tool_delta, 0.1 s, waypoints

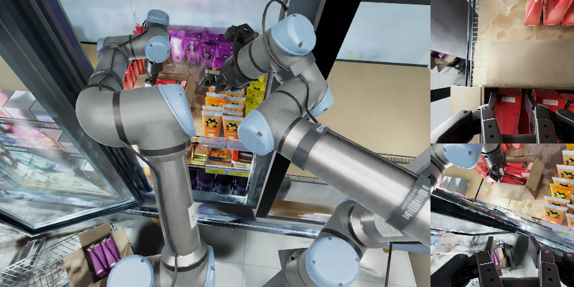R -23 522 542, -55 76 35, 83 49 26, 48. L -280 782 800, -27 95 -14, 9 17 98, 40. Camera 928, -1 83 56, 100 2 0

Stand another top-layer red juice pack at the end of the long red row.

R500500499500500500499 L499499502501500500501
